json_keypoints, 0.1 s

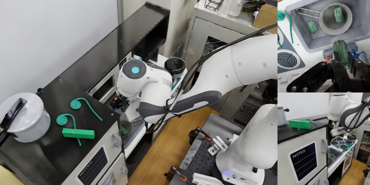R 540 113 173, 26 -12 -96, 39 92 -1, 18. Camera 215 506 964, 31 -50 -81, -85 -53 0
{"arm": {"points": [508.6, 127.1, 288.2, 532.4, 95.3, 173.3, 547.3, 130.6, 173.0]}}

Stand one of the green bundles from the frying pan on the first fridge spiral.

{"arm": {"points": [486.9, 136.5, 362.8, 517.3, 116.5, 248.0, 523.1, 135.6, 247.9]}}
